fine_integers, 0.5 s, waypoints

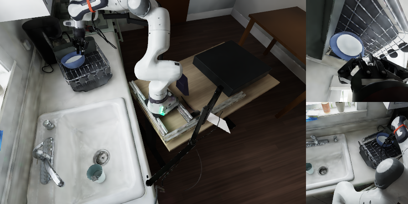R 324 -530 177, 36 30 -88, -61 80 2, 34. Camera 336 534 922, -28 -49 -82, -87 49 0
32379,-53046,17705,-8481,25369,2421,3428

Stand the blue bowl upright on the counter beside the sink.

33542,-51489,13744,-8404,25419,2376,3424
